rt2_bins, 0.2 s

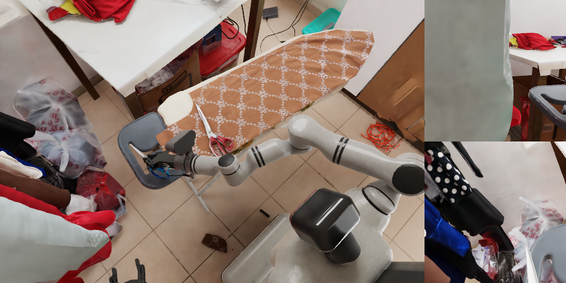R 554 160 80, 75 41 -51, 17 -87 -46, 15. L 328 418 97, 89 -37 -27, -37 -93 2, 62. Camera 171 223 1034, 27 -26 -93, -68 -73 0

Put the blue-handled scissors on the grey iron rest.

0 129 131 127 128 128 128 255 128 128 128 128 128 128 0
